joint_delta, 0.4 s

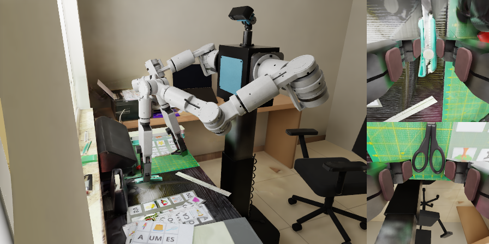R joints -24 84 21 -74 78 107 65, 299 -123 39, -31 1 -95, -3 -100 0, 63. L joints -143 -109 153 -59 -38 97 -62, 551 47 20, 4 -2 -100, -8 -100 1, 42. Camera 752 1148 711, -32 -88 -34, -94 34 0

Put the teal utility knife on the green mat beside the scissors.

R491501494507491490496499 L519495483504529499513505
